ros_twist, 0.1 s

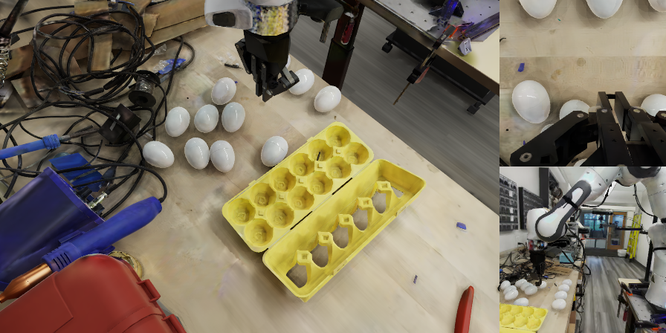R 606 25 85, -1 0 -100, 2 100 0, 12. Camera 909 320 603, -31 -34 -89, -74 67 0

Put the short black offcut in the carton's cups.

twist: {linear: {x: -0.044, y: 0.099, z: 0.002}, angular: {x: -0.05, y: 0.03, z: 0.51}}
gripper: {position: 0.000}
